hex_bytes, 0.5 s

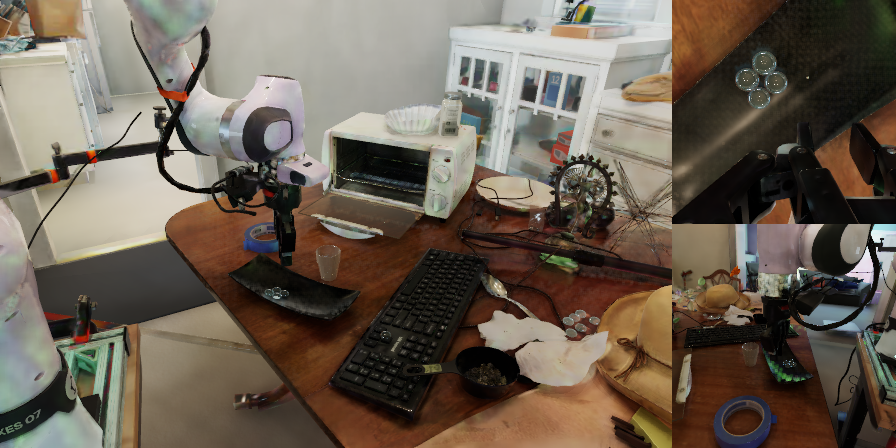R -108 477 775, -3 100 -4, -25 3 97, 31. Camera 542, -1 46 89, 100 1 0

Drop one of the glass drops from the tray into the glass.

7C86FA8B7805807866A5B
